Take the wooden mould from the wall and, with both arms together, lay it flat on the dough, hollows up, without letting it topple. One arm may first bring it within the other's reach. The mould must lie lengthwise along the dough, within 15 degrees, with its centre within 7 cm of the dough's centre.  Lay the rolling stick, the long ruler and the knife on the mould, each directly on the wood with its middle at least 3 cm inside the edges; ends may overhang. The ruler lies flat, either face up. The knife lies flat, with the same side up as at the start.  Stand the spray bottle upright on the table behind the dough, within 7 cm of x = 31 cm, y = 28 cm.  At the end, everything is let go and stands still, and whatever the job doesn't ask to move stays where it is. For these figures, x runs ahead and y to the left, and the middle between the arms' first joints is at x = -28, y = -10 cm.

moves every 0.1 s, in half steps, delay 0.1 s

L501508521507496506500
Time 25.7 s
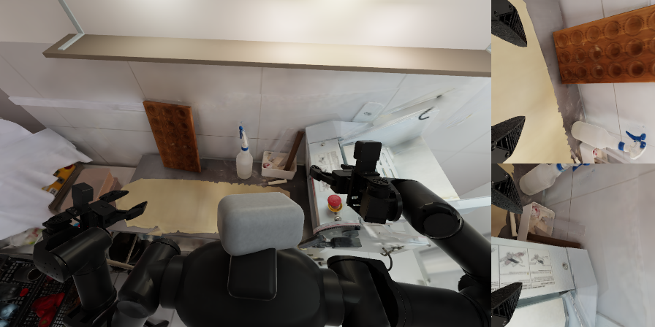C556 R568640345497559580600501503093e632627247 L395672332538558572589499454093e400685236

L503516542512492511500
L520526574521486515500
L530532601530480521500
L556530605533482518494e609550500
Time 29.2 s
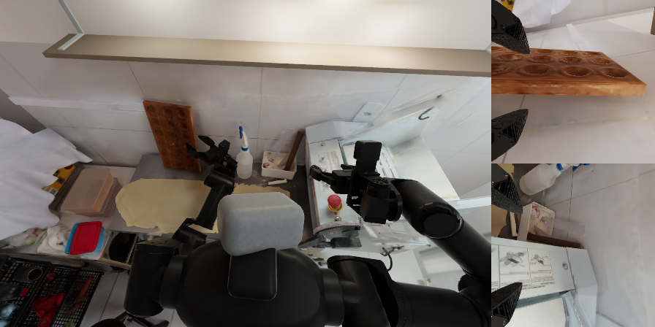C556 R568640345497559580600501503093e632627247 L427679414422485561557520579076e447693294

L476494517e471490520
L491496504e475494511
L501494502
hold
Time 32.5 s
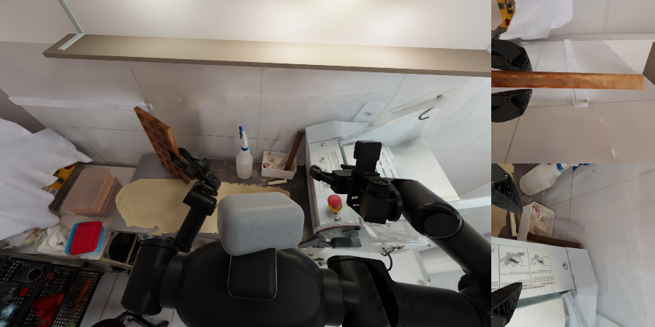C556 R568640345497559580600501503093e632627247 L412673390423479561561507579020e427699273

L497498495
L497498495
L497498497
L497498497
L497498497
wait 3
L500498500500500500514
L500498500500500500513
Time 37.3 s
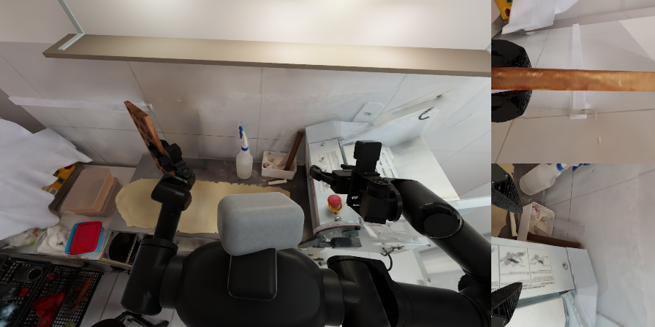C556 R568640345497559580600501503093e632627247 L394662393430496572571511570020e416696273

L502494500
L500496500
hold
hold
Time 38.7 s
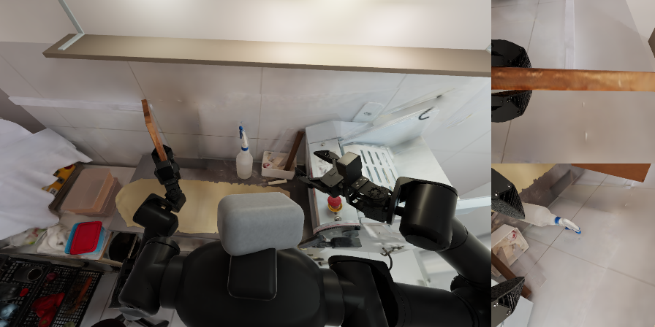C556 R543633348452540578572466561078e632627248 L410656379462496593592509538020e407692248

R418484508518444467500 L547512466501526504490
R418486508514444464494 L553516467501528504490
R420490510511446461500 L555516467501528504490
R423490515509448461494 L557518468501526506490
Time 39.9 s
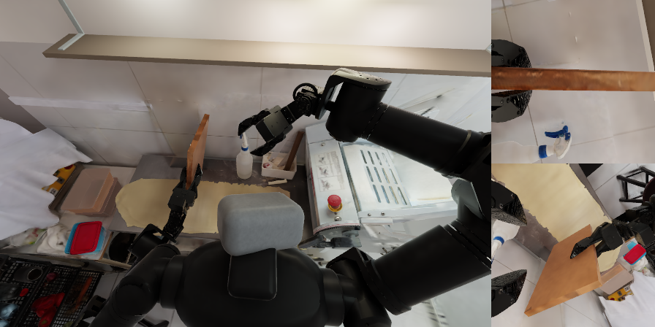C556 R492620353447584513434450556062e590570285 L449663362522491597595526481020e393672223

R438478519506458464500 L574504474496524516490
R451490515504468474500 L562500479495520513490
R462502514502478484500 L552496481495516511490
R482506508500490492500 L527494490499508506490
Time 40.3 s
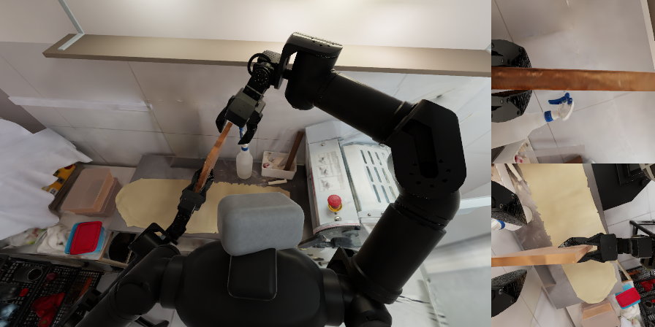C556 R483618356464593504414465536062e570570297 L463664357537496593587536467020e388669227

R491502504 L509496496
L498500501
hold
L496500501
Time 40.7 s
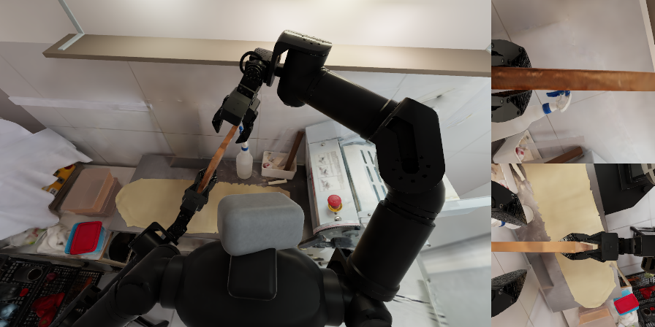C556 R482618356464593504413465535062e567571299 L464663357538496592587536466020e387668228

L496502501
L496500501
hold
hold
hold
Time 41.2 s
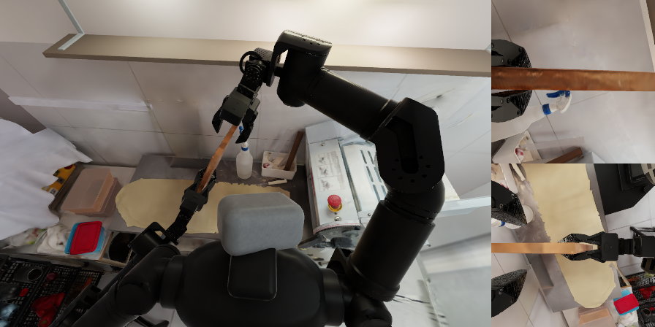C556 R482618356464593504413465535062e567571299 L464663357538496593587536466020e387668228

hold
R492526500500498500494
R481552502500498502494
R478574499498500500489
R478578499498500500492
R480568499498500500490e499522520
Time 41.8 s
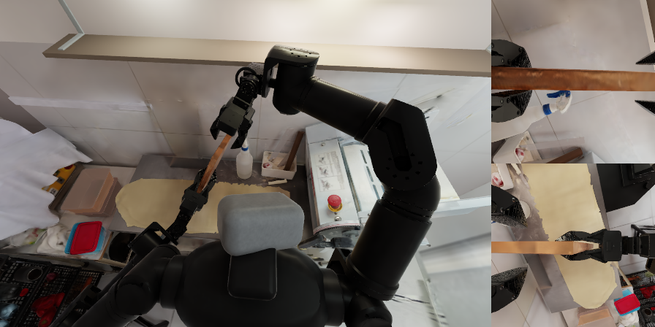C556 R477630357463593504413464534052e566573301 L464663357538496593587536466020e387668228

R484560500499500498494e501524523
R487530495500498502460 Le492494506
R495510495500498502461 Le492494506
R500500500500500500471
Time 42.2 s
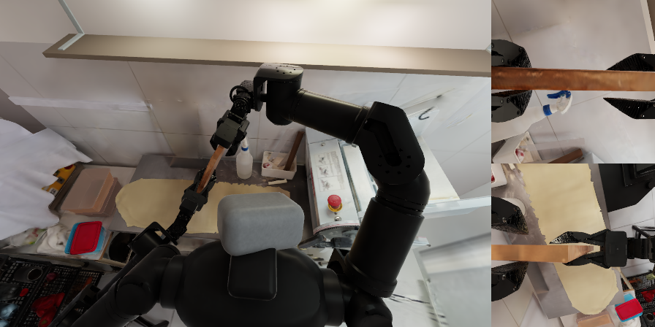C556 R474637357463593504413464534020e566575304 L464663357538496593587536466020e387668228

R500500500500500500489
R500500500500500500489
R502500500500500500489
R499516494499498504490 L486512497502500511490
R497532487501498506490 L475524494505500522490
R500550482500496508509 L467538490506500528490
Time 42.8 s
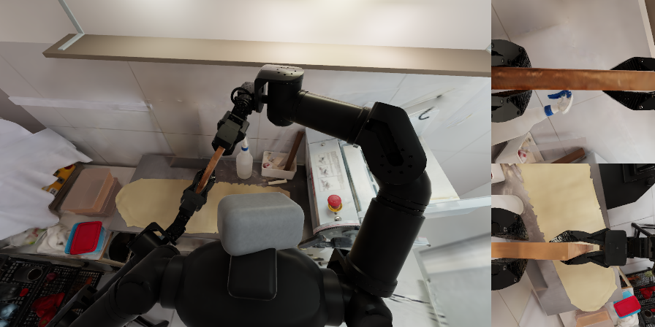C556 R473639356459591504414460533020e568576304 L462664356538497592584543467021e385664227

R504560481501494506500 L465544490505500532490
R509570479501494506514 L463550491505498532490
R508572481501496506500e536530514 L465550492505498532490
R508578481498496508500e535536518 L467554492505498532490
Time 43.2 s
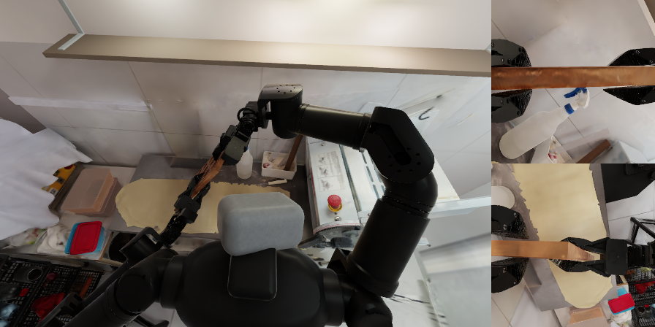C556 R474652353454589504416455529031e573579305 L455673354539501592572562469021e383657223

R503578480498494510495 L469556493505498532490
R504584481498494508495 L473560492503498531490
R506588481498496508500 L476562490503498530490
R511596480499496506500 L478566491503498531490
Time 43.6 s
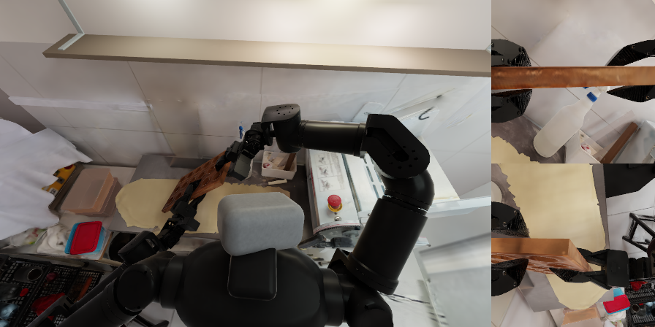C556 R473665350448585503418449526030e578585308 L451683352538505592558576472021e381653223

R513600480497494505500 L479568491503500531490e497500505
R513604480497494505504 L479568491503498531490e499504506
R513606480497496503500 L479570493503498530490
R512606482497496503500 L483570492502498529490
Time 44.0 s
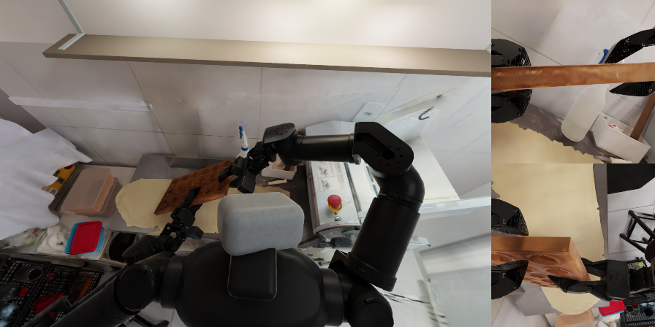C556 R474686347442581501421443522036e580595313 L448698350537512592537589474021e380653225

R510604484497496505500 L485570494502498529490
R510604484497496505500 L487570493500498529490
R508602483497496503500 L487568493500498529490
R508602483497496503500 L490570491500498527490
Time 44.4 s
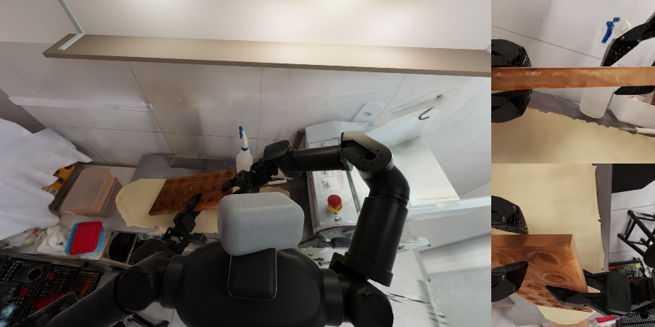C556 R475705345438578499423439520040e580606317 L446711348534518592517595475021e380656228

R510604484497494503500 L492572490500498527490e515534506
R510590484498496501500 L494564490497498524506
R507576487498498501500e498560508 L494554490495498521500
R502542492498498500508e505544503 L490534491486498515515
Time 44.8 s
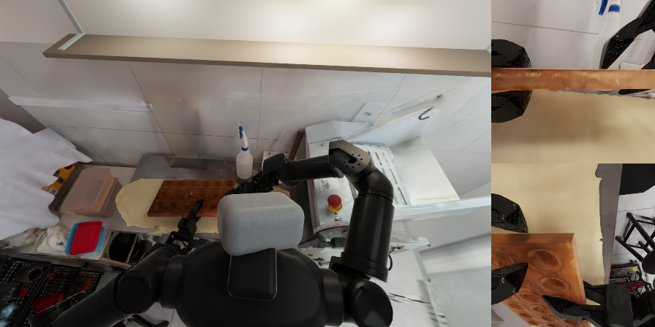C556 R477723343436577497424437518043e579616320 L446723346531524592499597475021e380659230

R501518494 L490520491477500511515
L487508495477500511523
R498500501 L482510496477498511516
R498502501504500501514 L479512485475498511513
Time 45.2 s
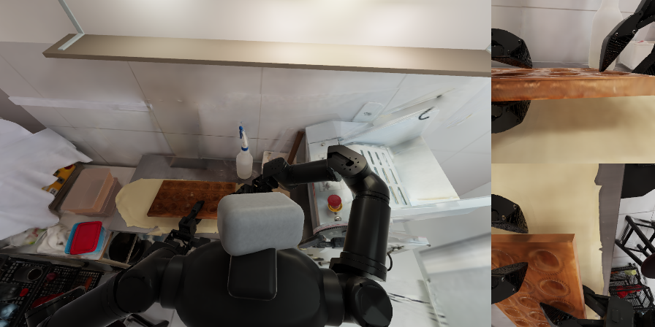C556 R477726342437577496423438518041e580621320 L446725345530541586492591459044e378656233

R498502501506500501500e513512497 L478512472475498511507
R499506496506500501496e515514495 L477514466475498511505
R497508495508502502491 L475514466475498511500
R496510493508500502492 L475512466477498511500
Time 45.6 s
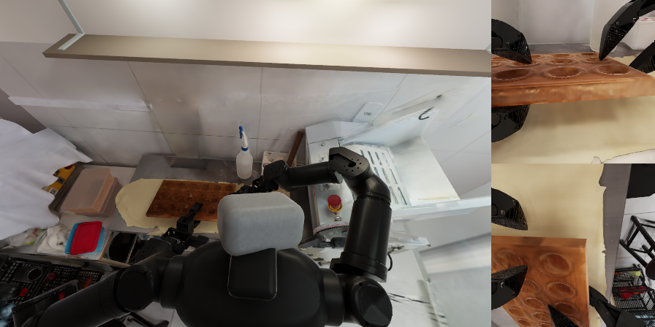C556 R477727343436577500424437515048e581622320 L444727340528556578487583446051e375650234

R500512492508498500500 L475512466479498512500
R505512495508500500510 L479510466481498510500
R506506493506500499510 L481510465483498510500
R515494495502500499519 L481508467490498508500e505486477
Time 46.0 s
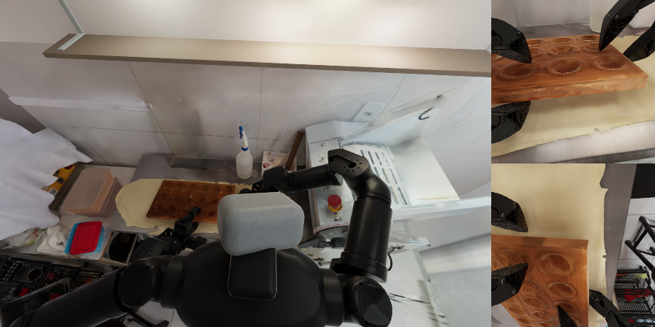C556 R477729342436577505424436511050e583622319 L441728332525569568480573434052e373644234

R521482497500500500515e527492490 L483506467497498505500e510486467
R528472502500502500510e534484485 L479508468499496506500
R529464498 L479508468497496505500
R518476500 L482508479497496503500
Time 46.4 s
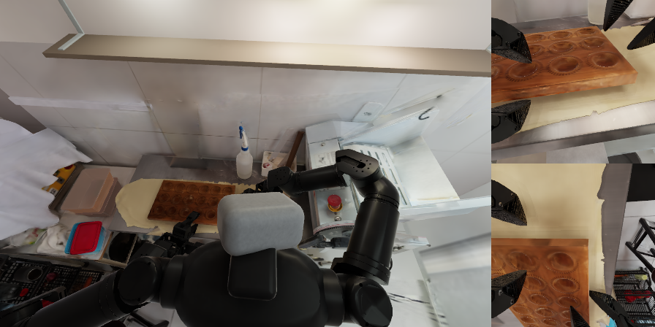C556 R482724341436577505424436511064e587621317 L440727326523570568477572434052e374641230

R508492502 L486510491
L485514493496496501500
L485514493496496501500
L483514492495494503500
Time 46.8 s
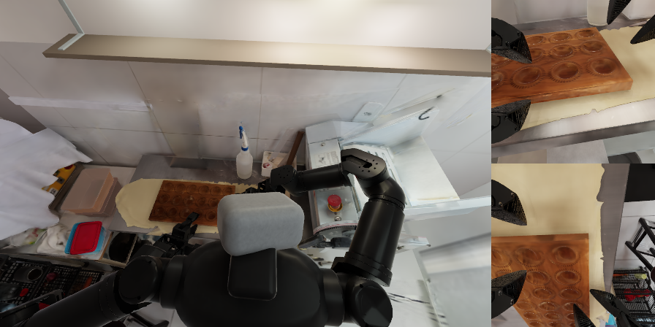C556 R483723341436577505424436511064e589619316 L440727326524569568477572435052e374640229

L484514490495494503500
L491510494
L495506497
L494504499
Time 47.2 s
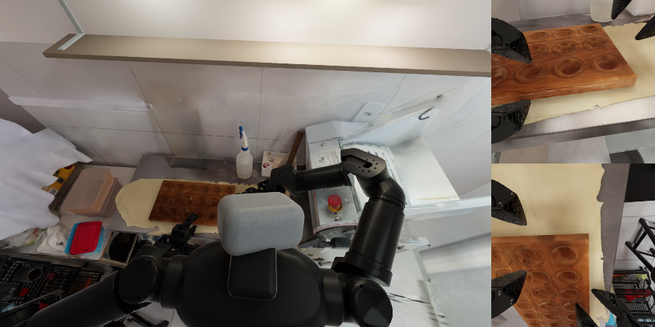C556 R483723341437577505424436511064e589619316 L439728325522570568478571433052e374640228

hold
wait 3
R506472499 L485480501
R510442500 L473458502
R519412504 L465440508502500499500
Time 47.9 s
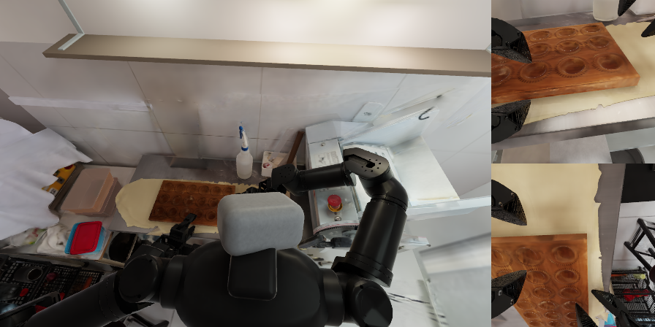C556 R485718340437577504423437512064e592615314 L436725325522571567479570432052e375636225

R526398504502502500500 L462434512
R546392504500514500508 L483444531500496490506
R561390502496522501508e566432429 L508458545499492479506e509528488
R571392502495528503510e571440414 L540462567497490467510e496566519
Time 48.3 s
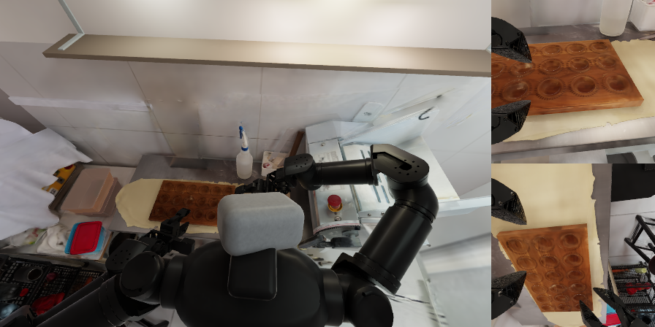C556 R492700340437578507424437518067e601606305 L433717328525571566485570430055e378632220

R578398501496530501506 L558466579495488460507
R582400498496534501507 L570462588495490458509
R580400500497536503505 L576460587494490455506
R580400498499538506507 L576454587492490455508
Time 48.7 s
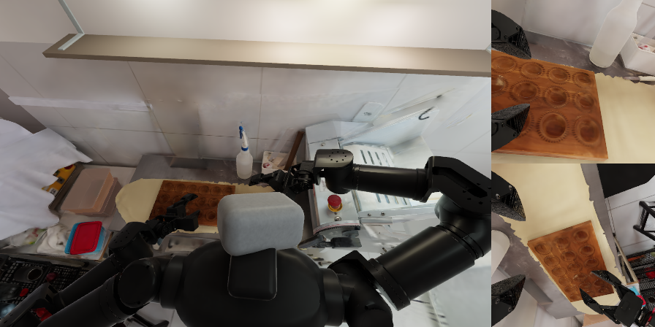C556 R511677340440578519433438541077e618600282 L447710344542564564517564425066e375647233

R582400498499540506505 L574450587490490455506
R581400496499542506507 L570444586490490455507e508566590
R579400496501544506505 L567440585490490455505e519568585
R579398496502544509506 L566436581490490455507
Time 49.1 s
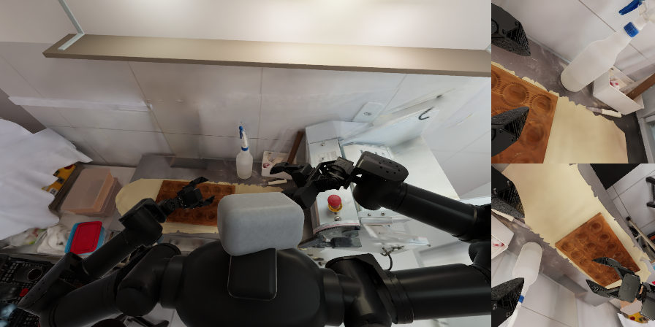C556 R529658339446577535452438562084e628608261 L462701360557554562542545421073e376661251

R579396496502544509505 L564436578488490454506
R581396496503544507506 L563434574488490454505
R581396496503544507500 L561434572488490454500
R579396498503546507500 L561440565488490456500
